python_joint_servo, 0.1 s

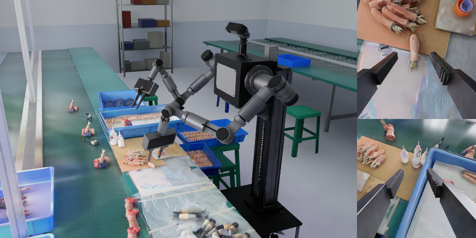R joints 136 -78 -67 -102 23 120 -34, 499 -382 211, 58 24 -78, 40 -92 2, 37. L joints -134 -95 142 -72 -41 81 24, 508 51 69, 10 -41 -91, -97 -23 0, 51. Camera 943 1614 869, -32 -88 -34, -94 34 0
right.servo_j([2.377, -1.363, -1.173, -1.784, 0.393, 2.088, -0.585])
right.gripper.move(0.037)
left.servo_j([-2.334, -1.662, 2.475, -1.256, -0.722, 1.408, 0.421])
left.gripper.move(0.051)

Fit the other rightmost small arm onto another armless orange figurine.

right.servo_j([2.373, -1.358, -1.164, -1.777, 0.403, 2.084, -0.595])
right.gripper.move(0.035)
left.servo_j([-2.334, -1.675, 2.476, -1.224, -0.720, 1.390, 0.442])
left.gripper.move(0.041)
